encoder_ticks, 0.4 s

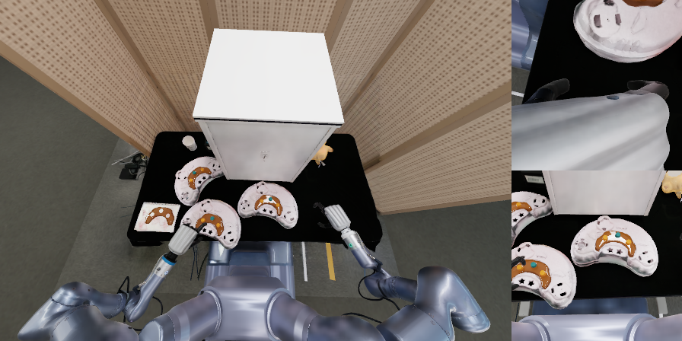R joints 19 -71 -13 -81 -90 77 6, 298 -345 125, 4 46 -89, 96 22 16, 74, tips 3 89 126, -6 149 141, -14 88 86, -30 82 72, -47 87 66. L joints -9 -87 23 -86 103 94 22, 221 213 127, 18 -46 -87, 88 -31 35, 60, tips -14 98 126, -7 145 141, 8 84 88, 24 83 75, 41 91 65. Camera 222 -24 901, 37 -1 -93, 0 -100 2
2264,1237,1902,1125,1029,2920,2115,74,3,89,126,-6,149,141,-14,88,86,-30,82,72,-47,87,66,1942,1053,2308,1072,3217,3123,2303,60,-14,98,126,-7,145,141,8,84,88,24,83,75,41,91,65

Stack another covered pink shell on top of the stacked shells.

2302,1135,1955,1202,1131,2840,2153,78,3,90,126,-6,149,141,-14,88,86,-30,82,72,-47,87,67,1986,997,2292,1112,3185,3116,2366,83,-14,92,132,-9,153,141,8,84,88,24,83,75,41,91,65
